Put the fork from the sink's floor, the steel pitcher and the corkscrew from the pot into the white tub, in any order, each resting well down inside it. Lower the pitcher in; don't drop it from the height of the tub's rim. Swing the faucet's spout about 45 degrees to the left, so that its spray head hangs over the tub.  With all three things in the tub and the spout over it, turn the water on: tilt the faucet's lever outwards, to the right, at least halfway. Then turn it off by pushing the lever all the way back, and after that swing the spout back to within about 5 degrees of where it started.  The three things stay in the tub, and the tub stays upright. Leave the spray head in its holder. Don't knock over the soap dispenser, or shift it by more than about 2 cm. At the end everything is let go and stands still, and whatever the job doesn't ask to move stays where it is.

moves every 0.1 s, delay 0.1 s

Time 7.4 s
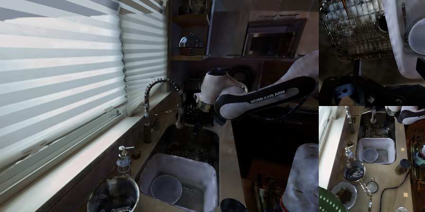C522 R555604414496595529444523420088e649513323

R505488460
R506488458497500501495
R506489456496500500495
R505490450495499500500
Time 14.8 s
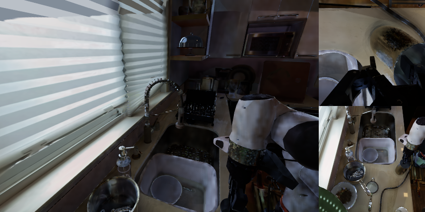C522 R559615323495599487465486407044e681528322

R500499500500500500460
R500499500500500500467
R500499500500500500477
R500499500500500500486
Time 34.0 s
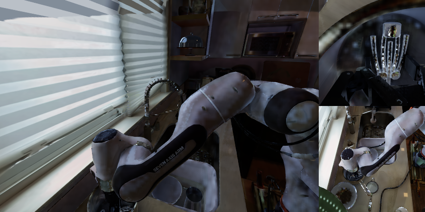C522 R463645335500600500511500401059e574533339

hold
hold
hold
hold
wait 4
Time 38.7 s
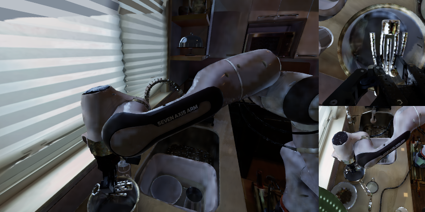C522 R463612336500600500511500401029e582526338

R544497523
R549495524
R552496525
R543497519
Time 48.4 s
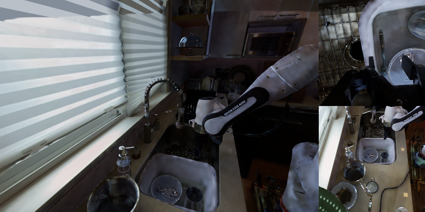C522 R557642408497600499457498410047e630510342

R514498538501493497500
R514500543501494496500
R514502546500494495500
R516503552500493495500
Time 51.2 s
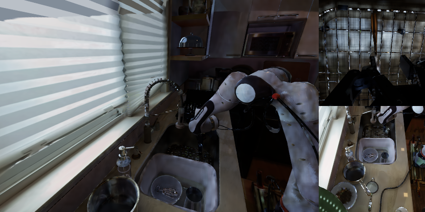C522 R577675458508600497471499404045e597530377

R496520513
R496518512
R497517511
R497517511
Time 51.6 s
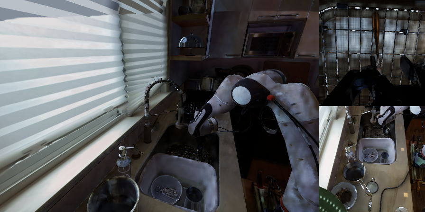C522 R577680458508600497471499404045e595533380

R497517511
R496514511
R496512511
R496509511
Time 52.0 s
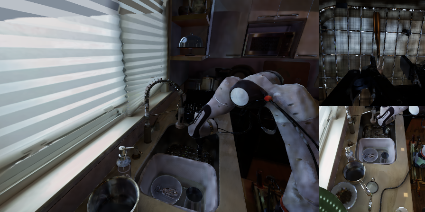C522 R577682458508600497471499404045e594534381

R496508510
R497507510
R497507510
R498507509
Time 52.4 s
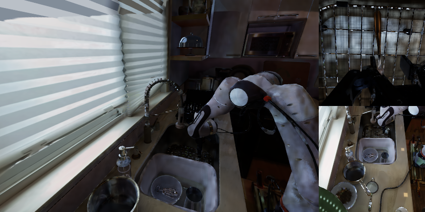C522 R577682459508600497471499404045e594535381

R498506506
R499504503
hold
hold
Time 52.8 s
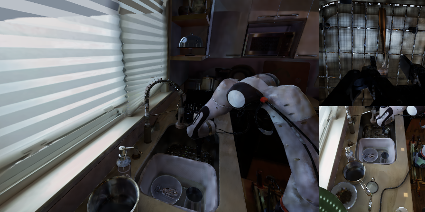C522 R576685461508600498471500404045e593537383

R500497499
R500497499
R500497499
R500498498
R501498498
R501498498
R501498498
R501498498
R501498498
R501498498
R501498498
R501498498
R501499498
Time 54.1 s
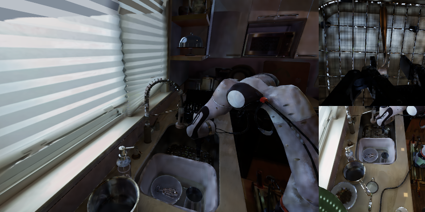C522 R576684462508600498471500404045e593537383

R501499498
R501500498
hold
hold
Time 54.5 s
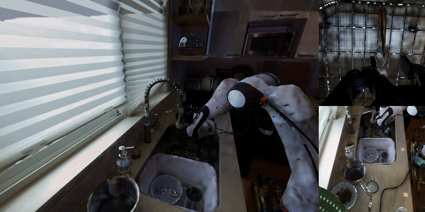C522 R576684461508600498471500404045e593537383

hold
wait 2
R497512500500499500490
R496522500500498500490
R495525500500498500493
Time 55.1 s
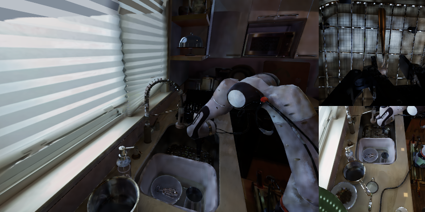C522 R576685461508600497471500404038e593537383

R496530502
R496531505
R497530507
R496524509
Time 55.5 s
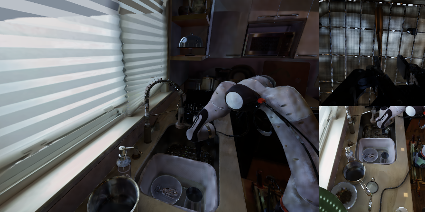C522 R576690458508600497472499404034e592539385

R496522510
R495519511
R495519510
R495520510
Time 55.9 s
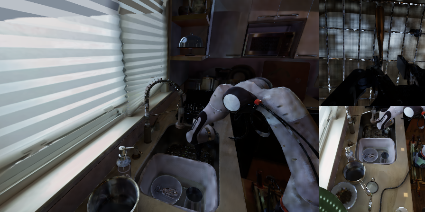C522 R576694458508600497473499404034e591542386

R496520510
R496520510
R496517510
R496514509
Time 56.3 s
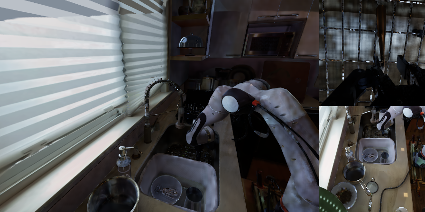C522 R576697458508600497473499404034e590544388

R495512509
R495511509
R495510509
R496510509
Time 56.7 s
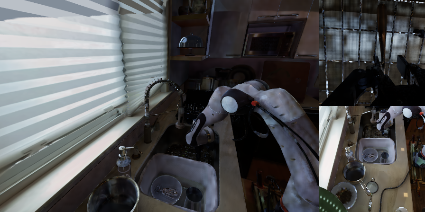C522 R576697459508600497473499404034e590545388

R497510508
R498508505
R499505503
hold
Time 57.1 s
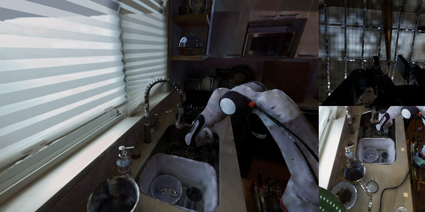C522 R575700461508600498473500404034e589547389

hold
R500497499
R500498498
R500498498
R501498498
R501498498
R501498498
R501498498
R501498498
R501498498
R501498498
R501498498
R501498498
R501498498
R501498498
R500498499
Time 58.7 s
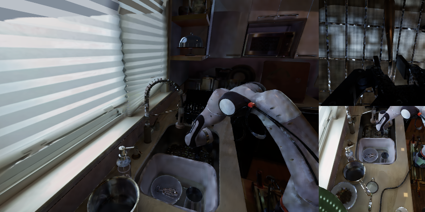C522 R575700461508600498473500404034e589547390

hold
hold
hold
hold
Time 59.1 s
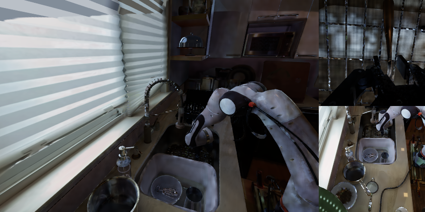C522 R575700461508600498473500404034e589547390

hold
R500501500499500499466
R500501500499500499466
R500501500500500499469
R500500501500500500479
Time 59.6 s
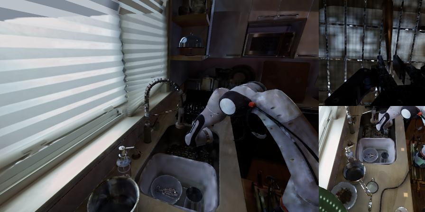C522 R575700461508600498473500404017e589547390

R500500501500500500488
R500500501500500500494
R500500501500500500494
R500500501500500500494
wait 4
R500484501
R500468501
R500448501
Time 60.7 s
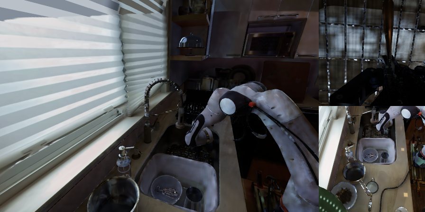C522 R574699461508600497473500404007e590546389

R501434499
R502427494
R503425489
R503427485
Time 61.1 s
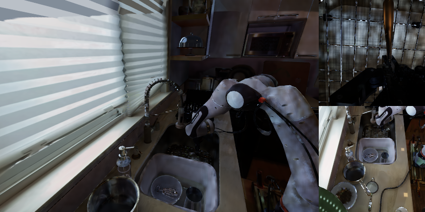C522 R574682464507600497474499403007e594537383

R503429484
R503431482
R503432482
R503437482
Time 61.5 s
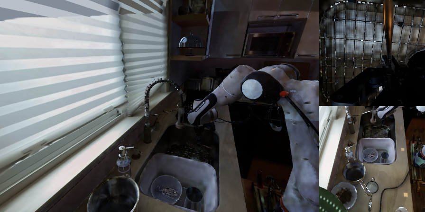C522 R574660462507600497475499403007e601526373

R503442483
R503462486
R503481489
R503496492
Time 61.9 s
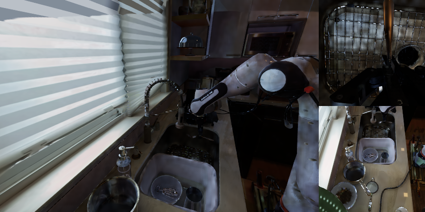C522 R574643459507600497475499403007e609519365

R502503494
R501504496
R501503497502502499494
R500502499
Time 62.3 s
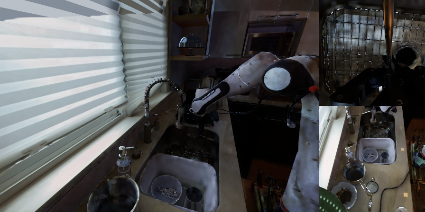C522 R574643457507600496474498403007e610518364

hold
hold
R500499501
hold
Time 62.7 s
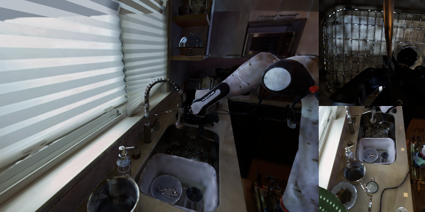C522 R574643457508600498473500404007e610518364

hold
hold
hold
hold
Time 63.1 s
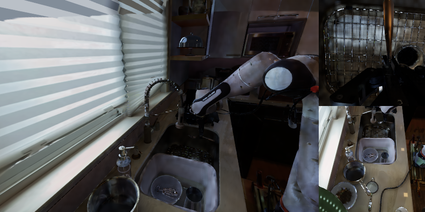C522 R574643457507600498473500404007e610518363

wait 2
R495498487500501501494
R491495473
R489494466500501502494
R487491458501501503494
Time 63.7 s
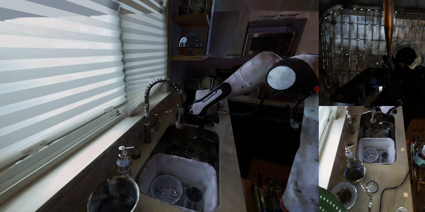C522 R573643454507600498472500404007e612517361

R487490454501501504494
R487489451501502505494
R491491462501501504494
R491491462501501504494
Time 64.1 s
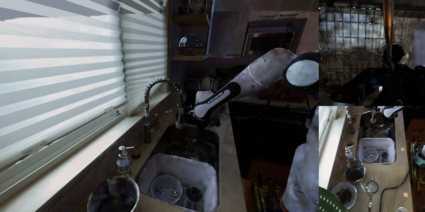C522 R569641441504600499471500404007e618513355

R490492460501502503494
R487493456501502503494
R489494465
R488494464501502502494
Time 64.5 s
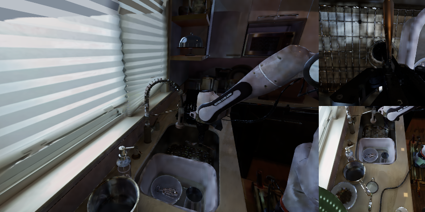C522 R566639430502600499470500405007e624511349

R488495463
R485496458500503501494
R488497467
R486498467
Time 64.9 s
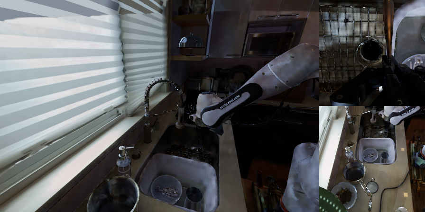C522 R561639418501600499468500405007e629510344

R485499466
R481500462501502500494
R485499470
R480503473
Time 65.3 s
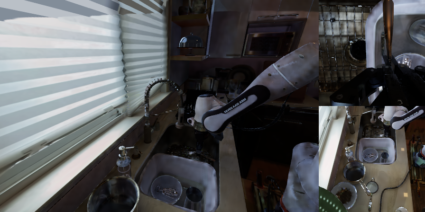C522 R556639408500600500467500406007e631510341

R476506475500500499494
R470510473
R475509479
R470515484499499498494
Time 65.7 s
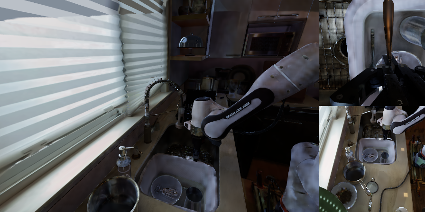C522 R550640399501600501468501405007e630510340

R465519488498498498494
R458523489498497497494
R462520494497498497494
R460524495497498497494
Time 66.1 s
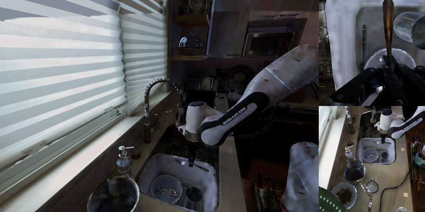C522 R543643393502600501471502404007e624510342

R458527497497498496494
R454531496497498496494
R461527497497499497494
R463533497497499496494
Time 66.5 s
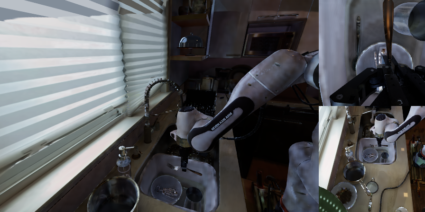C522 R534649391504600501475502403007e614512345

R465538499497499495494
R463543499496499494494
R469536500497500495494
R472541501496500494494
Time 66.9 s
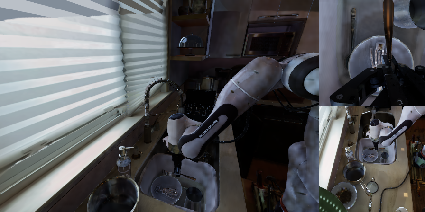C522 R527657390509600500477502403007e602516349

R476545502496501494494
R478546503496501493494
R480543502496501494494
R482539502497501494494
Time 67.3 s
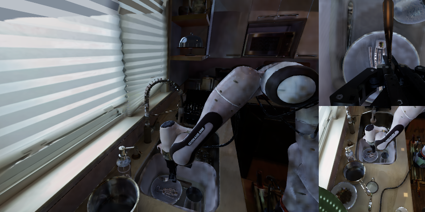C522 R522668390514599499479502402007e591522353

R484533501497501495494
R486528501497502495494
R488524501497502496494
R490520500497502496494
